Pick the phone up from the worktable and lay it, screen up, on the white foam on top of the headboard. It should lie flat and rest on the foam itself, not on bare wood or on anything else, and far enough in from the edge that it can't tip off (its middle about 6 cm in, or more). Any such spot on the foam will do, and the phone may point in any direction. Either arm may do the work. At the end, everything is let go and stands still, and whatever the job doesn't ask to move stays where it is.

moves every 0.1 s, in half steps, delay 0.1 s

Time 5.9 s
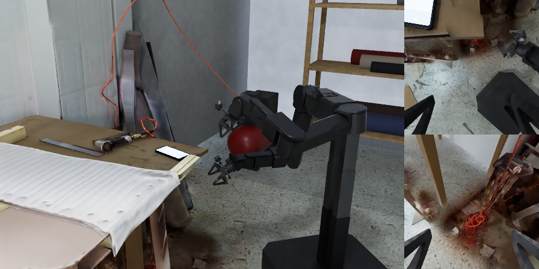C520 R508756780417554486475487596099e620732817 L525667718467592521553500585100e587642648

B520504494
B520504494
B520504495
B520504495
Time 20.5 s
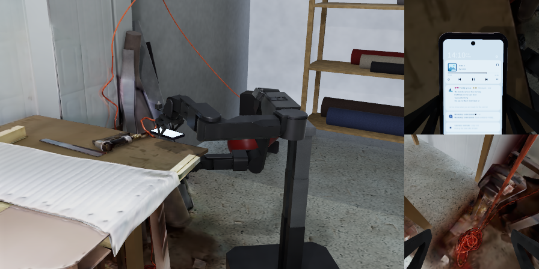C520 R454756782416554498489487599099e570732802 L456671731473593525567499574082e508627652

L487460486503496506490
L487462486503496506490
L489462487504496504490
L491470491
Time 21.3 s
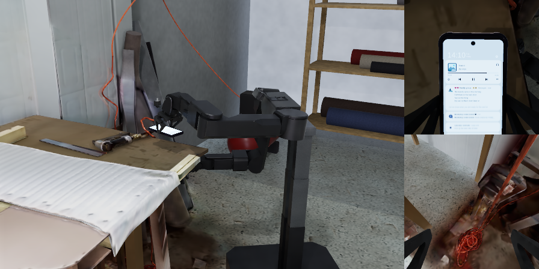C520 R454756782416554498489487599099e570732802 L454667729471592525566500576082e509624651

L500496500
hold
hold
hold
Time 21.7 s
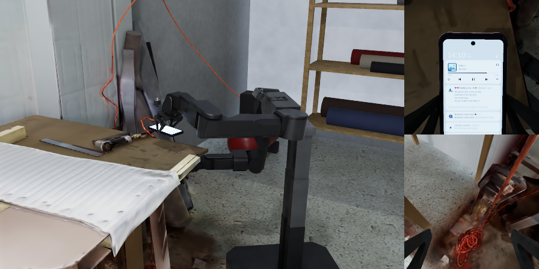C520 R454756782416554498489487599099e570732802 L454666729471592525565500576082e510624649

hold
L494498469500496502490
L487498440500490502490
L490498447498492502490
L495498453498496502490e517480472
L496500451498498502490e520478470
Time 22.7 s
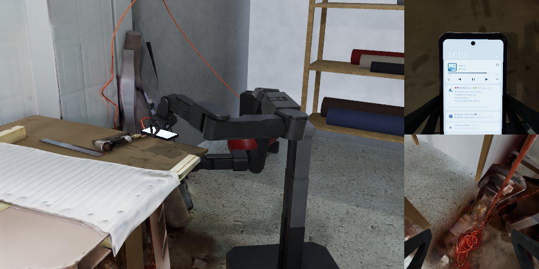C520 R454756783416554498490487599099e570732802 L449664706467591524557500582082e517621636

L488512426496492500490
L485512422494492499490e524488470
L483510420494490501490e523486472
L483508420496488502490
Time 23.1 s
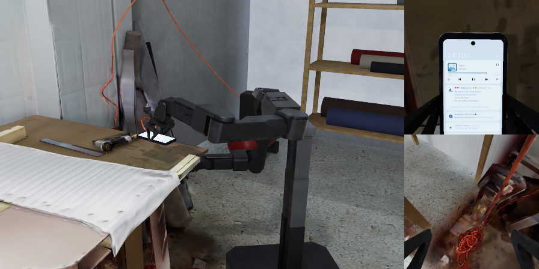C520 R454756783416554498490487599099e570732802 L446664690465592519552502585082e522620629

L483506422498490502490
L483510424496490500490
L481510421496490500490
L483512420496490500490
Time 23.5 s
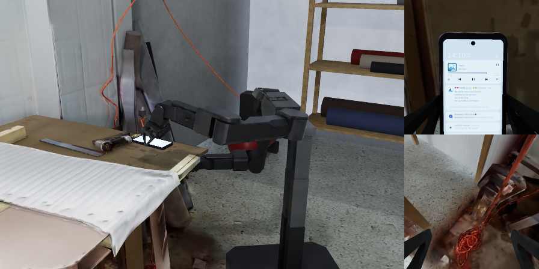C520 R454756783416554498490487599099e570732802 L443664678464591519548501588082e526620624

L483512418496488500490
L483514418494488499490
L483516420494490499490
L485516420496490500490
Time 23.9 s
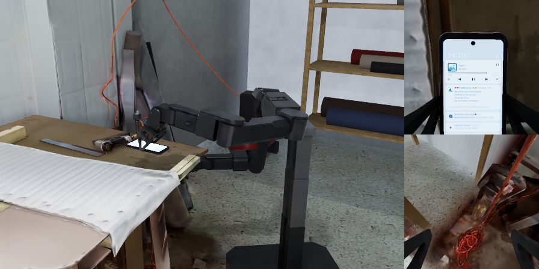C520 R454756783416554498490487599099e570732802 L440663664462591516543502590082e529620621

L484518416496488500490e511496489
L484522414494488497490e509498493
L485516420496490498490
L485510422498490500490
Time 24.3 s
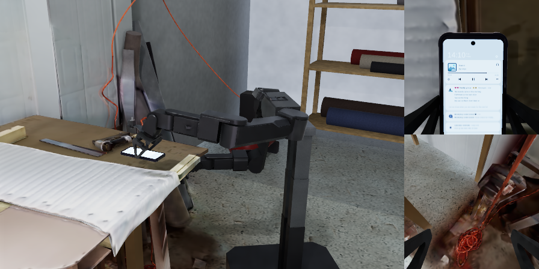C520 R454756783416554498490487599099e570732802 L437665648461591512537504593082e531620619

L485514418498488500490
L485518418496488500490
L486526416496488498490
L485532418496490496490
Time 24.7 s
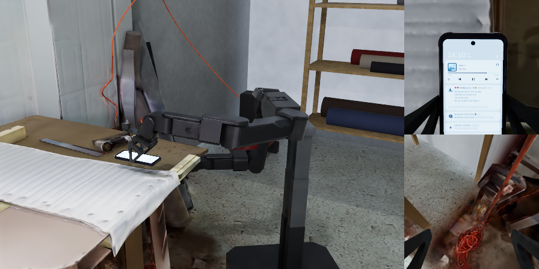C520 R454756783416554498490487599099e570732802 L434664635459590510533504594082e532621618

L487534424496490496490
L490532448496490498490
L492530465496492498490
L495532475494496495490
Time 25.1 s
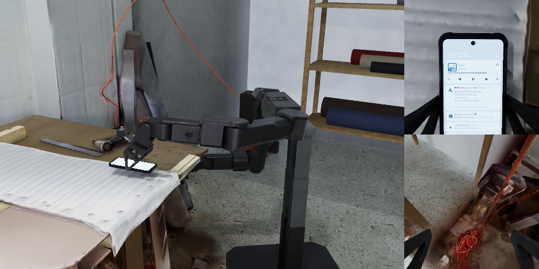C520 R454756783416554498490487599099e570732802 L433665622457590508526504597082e532622618

L493532471494494495490
L492532479494496495490
L494530495494500495490
L495532509494502495490
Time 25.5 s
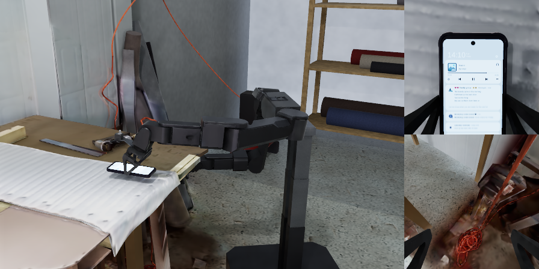C520 R454756783416554498490487599099e570732802 L432667616457590506521504598082e531623618

L494536517496504496490
L496542518494504495490
L496542518494504495490
L498540518495506493490
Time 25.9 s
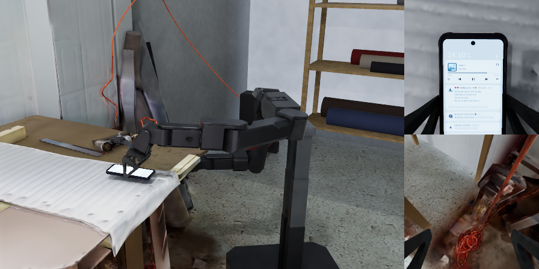C520 R454756783416554498490487599099e570732802 L432670615457590505521504598082e531624618

L500534520497506494490
L498530520496504496490
L498526520496504496490
L498524518496506496490
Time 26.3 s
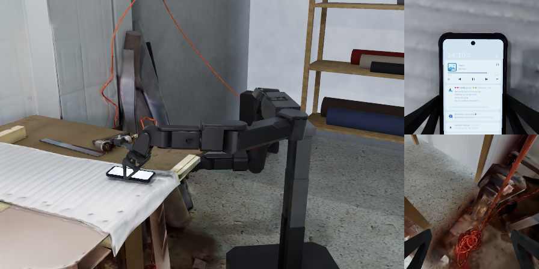C520 R454756783416554498490487599099e570732802 L432671615457590505521504598082e531624618

L500524518496506496490
L498524518496504496490
L498520518496504496490
L498510518496504498490
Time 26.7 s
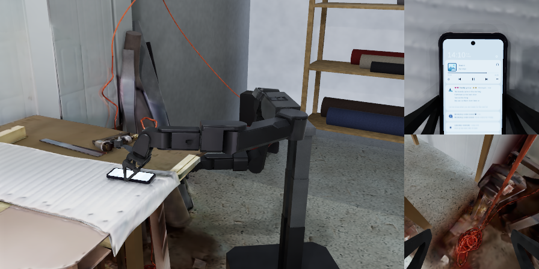C520 R454756783416554498490487599099e570732802 L432674617459591505522505597082e530625618

L498504514
L499502506
hold
hold
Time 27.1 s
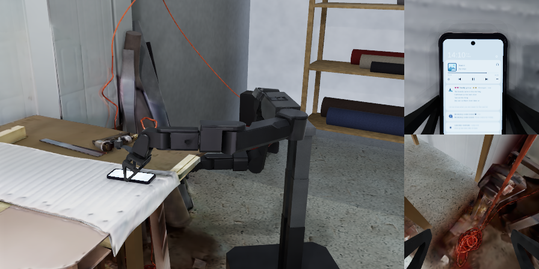C520 R454756783416554498490487599099e570732802 L432674618459591505523505597082e530625618

hold
L500500502500500500520
L500500502500500500520
L500500502500500500518
hold
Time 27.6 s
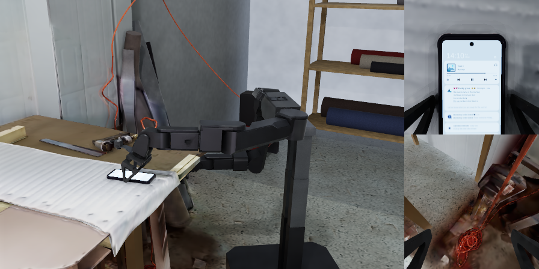C520 R454756783416554498489487599099e570732802 L432674618459591505523505597100e530625619

L500492496
L500484496
L506446499
L510410499
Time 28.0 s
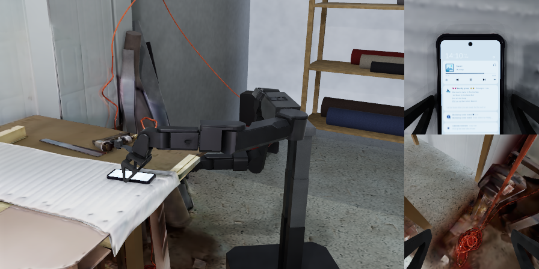C520 R454756783416554498489487599099e570732802 L433670618461592503523506597100e531622618

L529386511
L550388522
L542434517504504502500
L521470496
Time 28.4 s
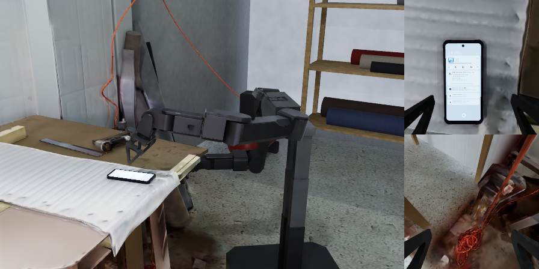C520 R454756783416554498490487599099e570732802 L438653623459591503524508597100e535617617

L507496491
L507502489
L507502489
L507502489
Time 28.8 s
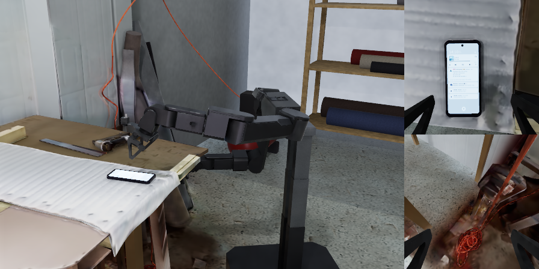C520 R454756782416554498489487599099e570732802 L438653623459591504524507597100e537616615

L507502489
L505502493
hold
hold
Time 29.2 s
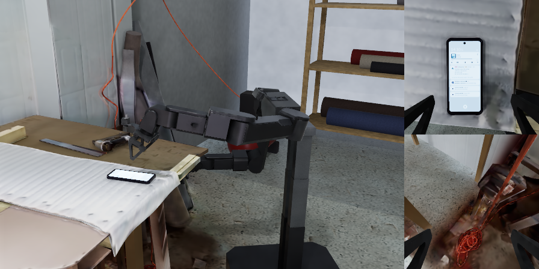C520 R454756782416554498489487599099e570732802 L439653622459591504523506597100e537616615

hold
hold
hold
hold
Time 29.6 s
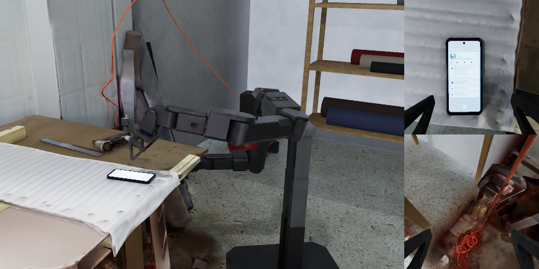C520 R454756782416554498489487599099e570732802 L439653622459591504523506597100e537616615

hold
hold
hold
hold
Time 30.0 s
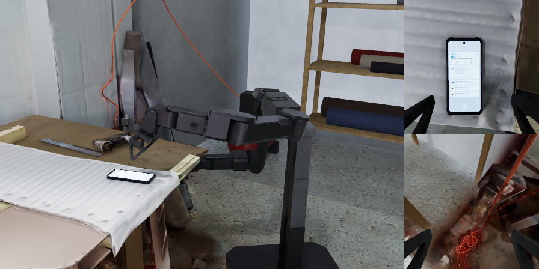C520 R454756782416554498489487599099e570732802 L439653621459591504523506597100e537616615

hold
hold
hold
hold
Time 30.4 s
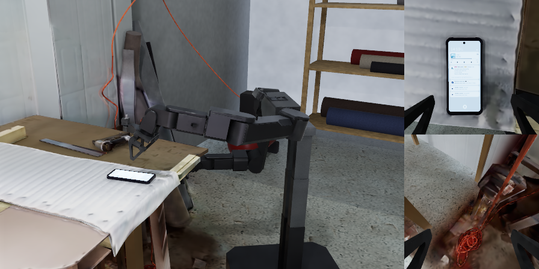C520 R454756782416554498489487599099e570732802 L439653621459591504523506597100e537616615

done
